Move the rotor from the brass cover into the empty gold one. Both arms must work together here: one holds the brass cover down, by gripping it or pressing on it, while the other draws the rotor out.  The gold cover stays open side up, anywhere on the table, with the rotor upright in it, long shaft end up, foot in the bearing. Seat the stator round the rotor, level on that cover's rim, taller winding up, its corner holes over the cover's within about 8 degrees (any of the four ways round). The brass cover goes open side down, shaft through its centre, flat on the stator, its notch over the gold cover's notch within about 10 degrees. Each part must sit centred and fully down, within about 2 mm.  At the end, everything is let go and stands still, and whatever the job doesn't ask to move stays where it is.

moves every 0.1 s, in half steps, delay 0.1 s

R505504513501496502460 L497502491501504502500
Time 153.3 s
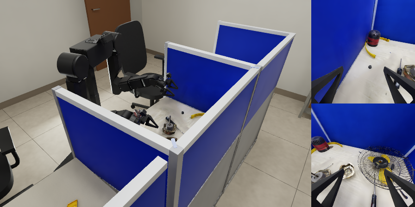C534 R495686461588535469467500406098e382700490 L531690572588538471469499405099e424700619

R511504526503490501460 L497500484503508501500
R522510550504482505460 L491502469503518501500
R528516569505474509475 L487506456502526506500
R524514557505478507492 L493506468504522505500
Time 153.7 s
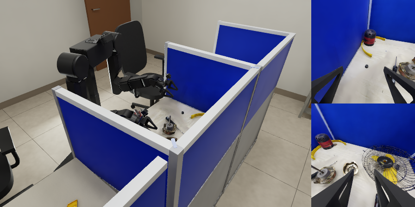C534 R496688467589538477475500403045e382700490 L529691568584540464461498408100e425699620

R526508550504480505500 L498502469505520502500
R529510558505476507500 L496500459505524502500
R531512559503476508500 L496502457503524501500
R528510560501474508500 L495504455503526503500
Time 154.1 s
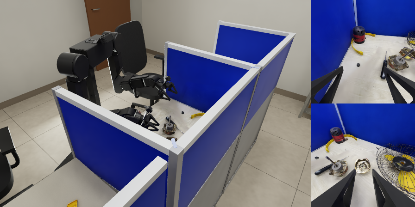C534 R500692479590544492490502401040e385700489 L526693559575544451446498416100e429698624

R523512566501468510500 L491508450506532506500
R519506548500476506500 L498502463505524502500
R516504545496476506500 L498504463505524502500
R513506561493468511500 L488510447504532505500
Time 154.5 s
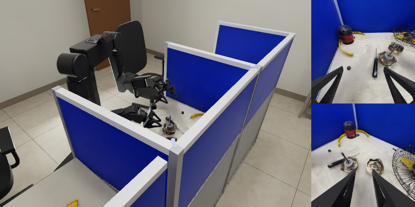C534 R503694491586549509509503400040e389699486 L523694550563547438431497428100e436697625

R518508570493464511500 L489510438506536504500
R525510565494466508500 L491510439506536506500
R530518549496478506500 L493514443506536506500
R537524538498486505500 L496514446506536504500
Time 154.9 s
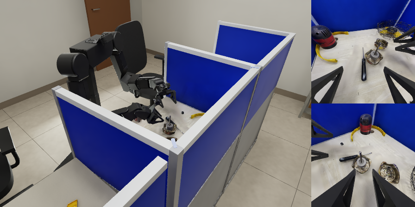C534 R506697505579556526531501405040e396698482 L518696536541550424414494449100e445695625

R529518522499492503500 L505518460505536502500
R522508514 L512520473504536499500
R513498508 L524524490503534497500
R510496509 L525526493503534497500
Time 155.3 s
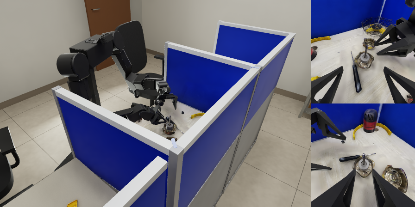C534 R509701507576558529535500406040e400698481 L516698527518550415403494476100e458690624

R509492507 L530528496503534497500
R508492506 L528526495501534497500
R508492506 L530528496503532497500
R508492506 L530528494505532496500
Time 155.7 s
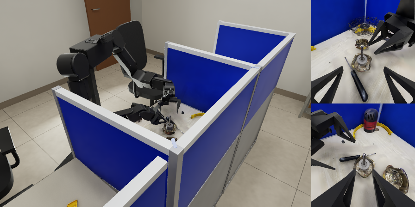C534 R509701508576558529536500407040e400698481 L517701524495546412400497505100e472683623

R508494506 L526530495505524496500
R505498502 L524526496504514499500
L509524490503512501500
L507520489502510499500
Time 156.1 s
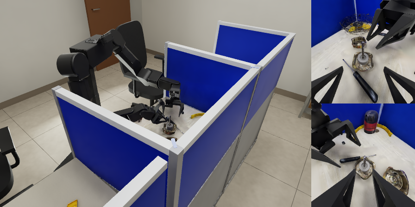C534 R510700508576558529536500407040e401698481 L520706523481547414402499521100e482677619

L510510492
L509510495
L507514495502502499500e520480497
L506510494e523478498
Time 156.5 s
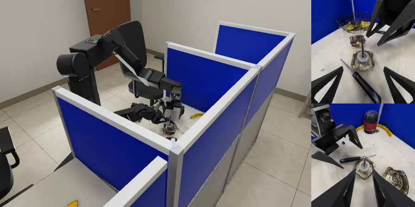C534 R511700508576558529536500407040e401697481 L520709521477546414403499525100e484675616

L511506502507502495500
L517502511505498496500
L517500511
L515498507
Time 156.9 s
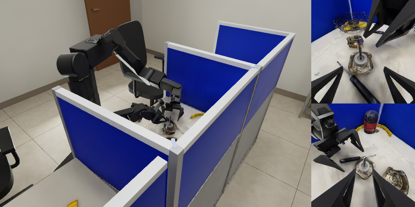C534 R511700508576558529536500407040e401697481 L518710520475546415404498528100e486673616

L515498507
L513498506
L508500504
hold
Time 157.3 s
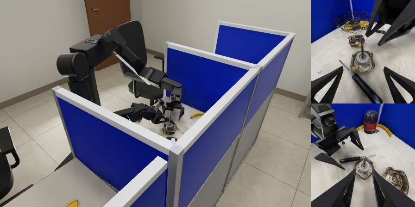C534 R511700508576558529536500407040e401697481 L520710521476548415404499527100e487673616

hold
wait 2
R507504502500500500488 L501506496500500500492
R514508504500500500488 L500512489499500498492
R525516510501500502493 L495524474
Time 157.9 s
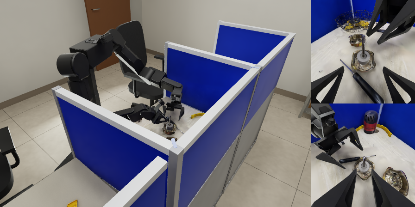C534 R511700508577557529536500407031e402697481 L521711521477548415403500526093e487673616

R530522513 L487528464501500502500
R525520512 L480524462
R515518507 L482518466
R510514505 L489518474
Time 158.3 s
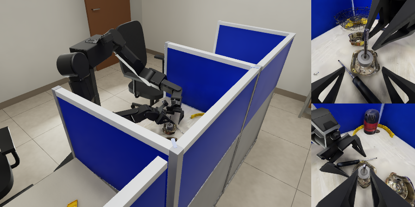C534 R516703510576558529536500407028e406697482 L521715517478548415403500525091e487673612

R508510506 L489514474
R508506504 L487510475
R507504502 L488508477
R505504502 L489508481
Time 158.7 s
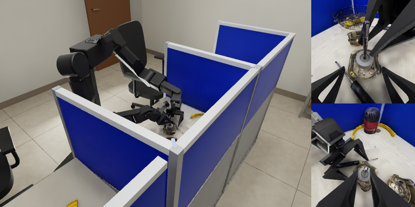C534 R518705511576558529536500407028e407697483 L520718514478549415403500525091e487673610

R503504503 L491506480
R501502504 L490506478
L488506479
L488504485
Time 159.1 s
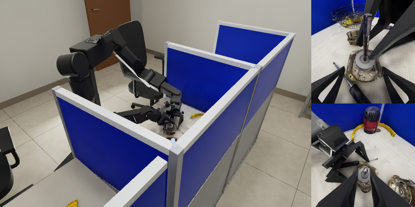C534 R519705511576558529536500407028e408697483 L520720513478549415403499524091e487673608

L490500489
L492500490
L492498490
R500500500500500500472 L492500490498502501474
R500500500500500500472 L492498488498502501474
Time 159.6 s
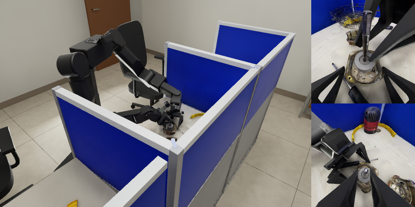C534 R519705511576558529536500407021e408697483 L519720512478548415403499525087e487674607

R500500500500500500486 L492500490500502500483
R498500505500498500493 L494498489498500501483
R498500505500498500494 L492498490498500501483
R498500505500498500494 L493498492
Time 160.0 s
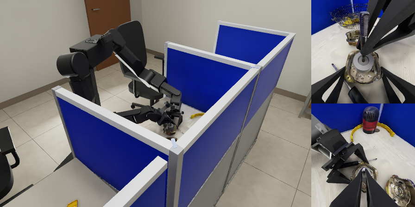C534 R519705510576558528535500406007e408697483 L519720512478548415403499525083e488673607

R498500505 L493500492
R498500505 L493500492
R498500505 L493498492
R498500505 L493498492
R498500505 L493500492
R497500503 L493500492
R498500505 L493498492
R498500505 L493498492
R497490503 L493500492
R497482503 L493500492
R499458503 L493500492
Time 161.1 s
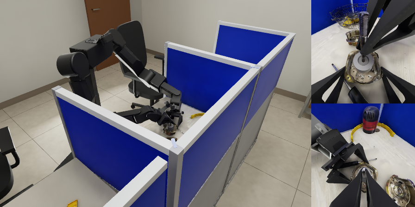C534 R519705510576559528535500406007e408697483 L519720512478549415403500525083e488673607

R499434504 L495500493
R504420494504502492494
R509418482505504490494
R514442450503510490494 L497496503
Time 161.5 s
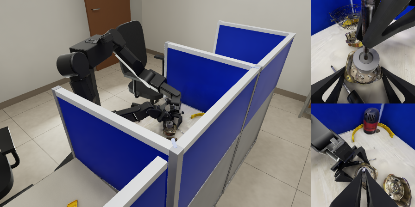C534 R518699510573562529536500407007e410696482 L519720511478548415403500525083e487674606

R518460419501516491494 L497492503
R512478426500514494494 L499492504
R505488418499518496494 L499480504
R501490413499520498494 L499466504
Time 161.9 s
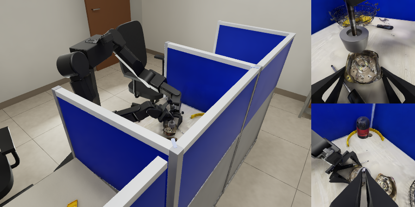C534 R521694501577559524529500404007e411695480 L519720511478550416403499525083e487674607

R499488413499518498494 L501460502
R488490411497520499494 L519456506494494494490
R480488412499522498494 L537452508492490488490
R482488436499516498494 L529462511492492490490
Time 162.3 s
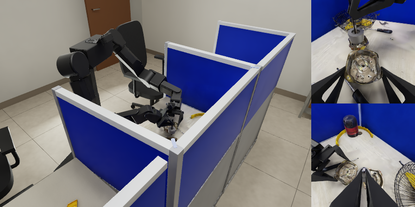C534 R520694487579559515518501402007e409695477 L521713510481549415403502523083e487674608

R484502459499510496494 L541472509492488488490
R485520476499506498494 L553476505490484484490
R483530474498506501494 L549480508494486483490
R484530474499506503494 L542482511493490487490
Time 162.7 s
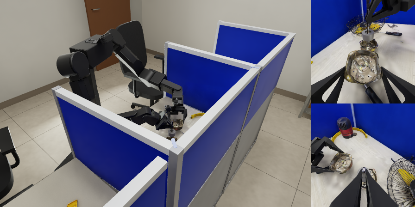C534 R519694482581557511513500401007e407695476 L529709510493545411401510514083e487674609

R486526477499506503494 L539482508493492487490
R489522481 L537484508496492489490
R488520483 L535482509497492491490
R488518485 L531484510497494492490
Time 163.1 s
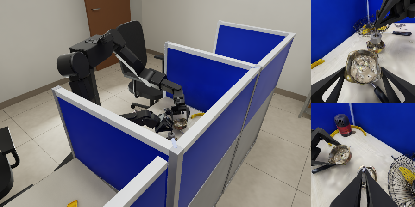C534 R519698481581558510512501401007e406695476 L534708511500542409402517508083e487673610

R488516485 L529484509497494492490
R489514487 L530484508497494492490
R491512486 L529484509497494492490
R490510489 L530484508497494492490
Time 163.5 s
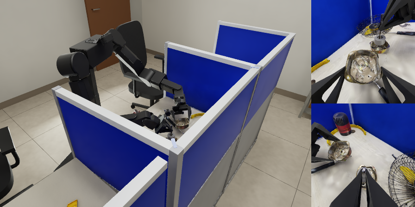C534 R519699481581558510512501401007e405695476 L537707511505541409402520504083e487673610

R490510489 L524486508498496494490
R490508491 L520488510
R490506489 L517490511
R490506491 L516490509
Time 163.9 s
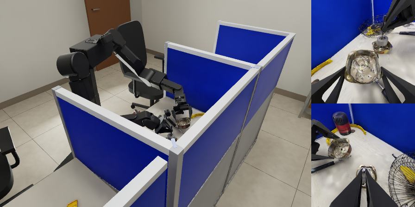C534 R519700481581558510512500401007e405695476 L539706511506539408402522503083e488673610

R490506489 L516490509
R492504490 L516490509
R496498489 L513492508
R497494492 L508496506
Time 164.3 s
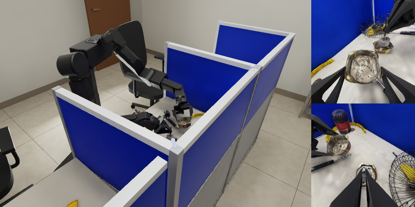C534 R518701481580559509511500401007e404695476 L540705511507539408403523502083e488673611

R499496496
R499496498
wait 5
R500502494
R499506490
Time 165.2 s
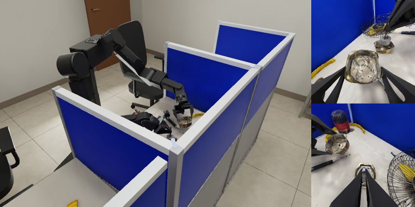C534 R518701480581558509511500401007e404695476 L541705512508539408403523502083e488672611

R498510488
R498512494
R500512500
R501512502
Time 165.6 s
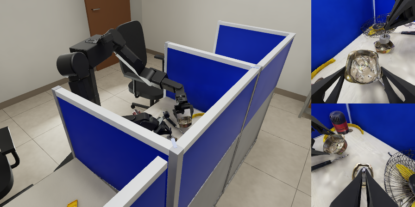C534 R517700478582557508510499401007e403695475 L541705512508539408403523502083e488672611

R501512502
R501510502
R501510502
R501508502
R501504502
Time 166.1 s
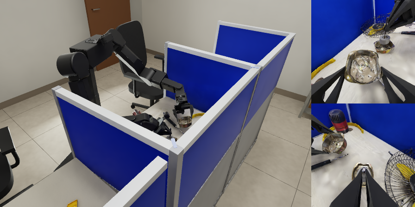C534 R517702478581558508510499401007e403695475 L541705512508539408403523502083e488672611

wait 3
R503498508
R503498514
R502498512
R502498512
R501498510
R501498510
R501498510
R501498510
R501498510
R503498508
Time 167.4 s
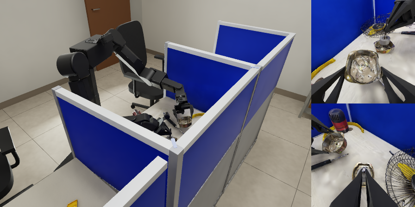C534 R517702478581558508510500401007e403695475 L541705512508539408403523502083e488672611

R499498504
hold
hold
hold
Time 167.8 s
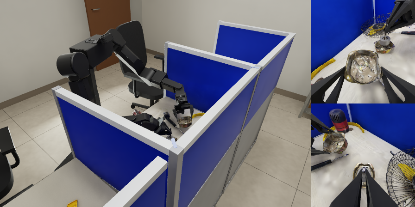C534 R518702479581558508510500401007e403695475 L541705512508539408403523502083e488672611

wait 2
R500502500
R501504497
R500508500
R499510498
R499514498
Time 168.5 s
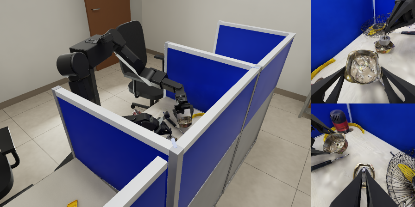C534 R518702479581558508510500401007e403695475 L541705512508539408403523502083e488672611

R499516498
R499520496
R499524496
R499524496
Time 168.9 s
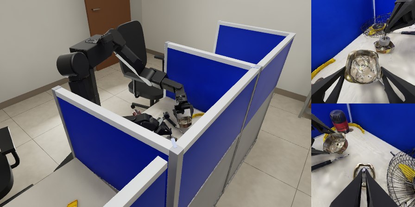C534 R518703479582557508510500401007e403695476 L541705512508539408403523502083e488672611

R499522496
R499518496
R497516497
R499514496
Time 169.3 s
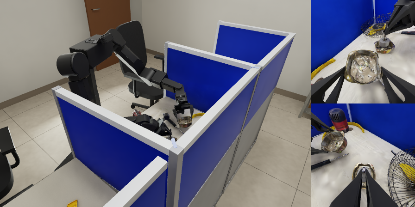C534 R518704479582557508510500401007e402696476 L541705512508539408403523502083e488672611

R499512496
R499510496
R499506498
hold
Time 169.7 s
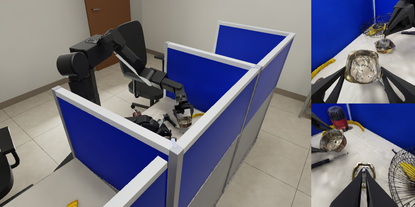C534 R518705479581558508510500400007e402696476 L541705512508539408403523502083e488672611

hold
R499500504
R497500510
R495500523
R492500537
R489500555
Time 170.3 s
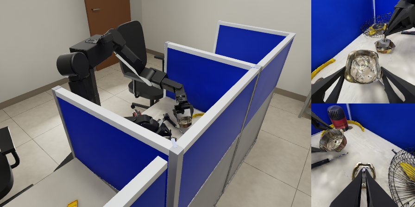C534 R517705480581558507509499400007e402696477 L541705512508539408403523502083e488672611

R488498563
R488498568
R487498566
R486498564
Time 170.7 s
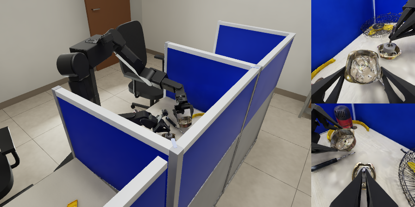C534 R516705489581558507509498400007e401698483 L541705512508539408403523502083e488672611

R486500564
R486500564
R485498567
R485500567
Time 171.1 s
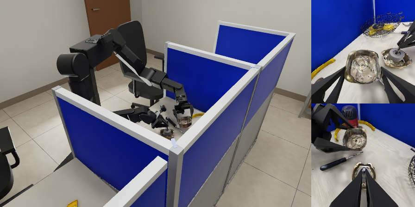C534 R513705499581558507510498400007e399700489 L541705512508539408403523502083e488672611

R486498564e493504524
R490498544e497500503
R490500537
R491498529
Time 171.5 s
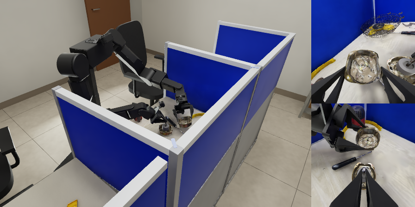C534 R512705509581558508510499401007e399700494 L541705512508539408403523502083e488672611

R490498531
R494498530
R494500530e501500497
R493500524e501498491
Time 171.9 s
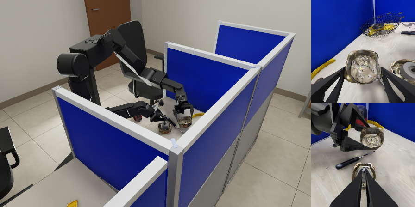C534 R511705513581558507509499400007e398701495 L541705512508539408403523502083e488672611

R493498524
R495498515
R495498510
R495498515e501498491
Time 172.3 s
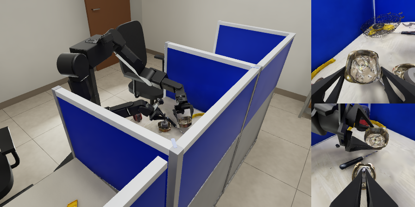C534 R510705517581558508510499401007e399701495 L541705512508539408403523502083e488672611

R493498515e502498489
R496498514
hold
hold
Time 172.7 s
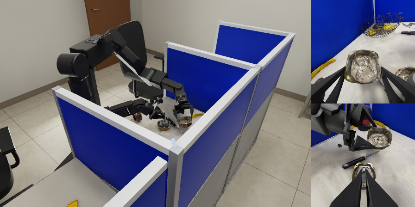C534 R510705519581558508510499401007e399701494 L541705512508539408403523502083e488672611

hold
hold
hold
hold
hold
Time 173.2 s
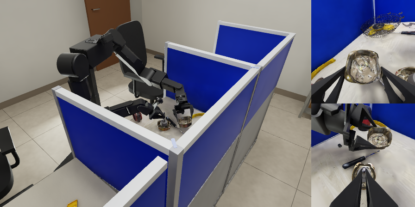C534 R510705519581558508510500401007e399700494 L541705512508539408403523502083e488672611

hold
R499500498500500500519
R499500498500500500519
R499500498500500500516
hold
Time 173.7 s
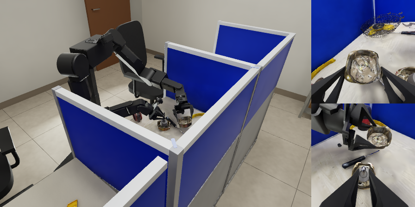C534 R509706519581558508510500401023e398700494 L541705512508539408403523502083e488672611

hold
hold
hold
R489492500500500500540
R480486497500500500540
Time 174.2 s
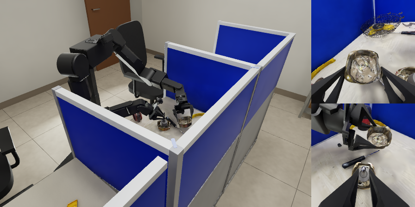C534 R509705519581558508510500401031e398700493 L541705512508539408403523502083e488672611

R463472498501496502540
R448472501503492508533
R457472504506486511522
R473476507510480516509
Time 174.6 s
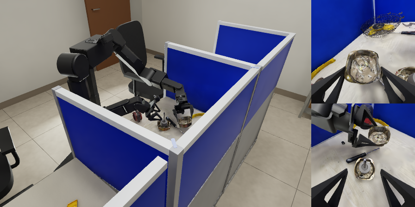C534 R502701520577562514515503401084e396700491 L541705512508539408403523502083e488672611

R486482507509478520500e528490458
R499478498507480519500
R501476502506476517500
R496482512509476518500
